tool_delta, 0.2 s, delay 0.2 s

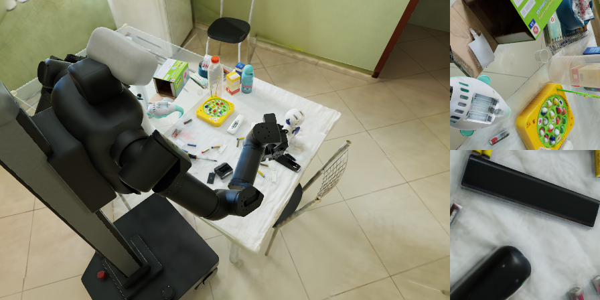R 194 1035 733, -3 95 30, 99 -2 16, 21. L -455 880 1052, 75 60 28, 36 -2 -93, 18. Camera 1090, 1 80 60, 100 -1 0

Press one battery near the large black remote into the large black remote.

R492491515485501552501 L500500500500500500499
